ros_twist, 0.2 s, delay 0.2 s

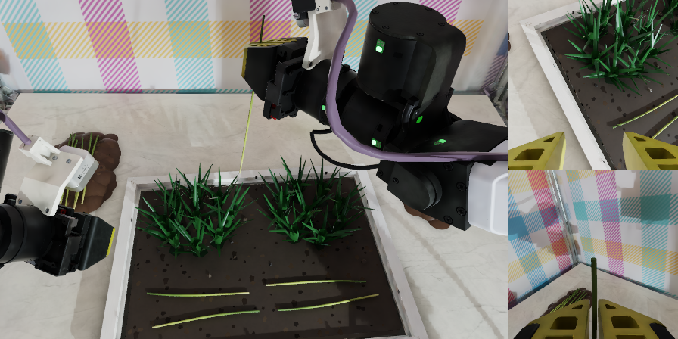R 380 -5 336, 73 69 -2, 67 -72 -19, 3. L 263 200 157, 54 -35 -77, -40 -91 13, 38. Camera -30 -1 585, 68 -1 -73, -1 -100 0

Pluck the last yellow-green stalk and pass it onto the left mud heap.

right_twist: {linear: {x: -0.244, y: 0.083, z: -0.092}, angular: {x: 0.42, y: 0.40, z: 0.33}}
right_gripper: {position: 0.001}
left_twist: {linear: {x: -0.216, y: -0.137, z: 0.085}, angular: {x: -0.21, y: -0.47, z: -0.37}}
left_gripper: {position: 0.040}
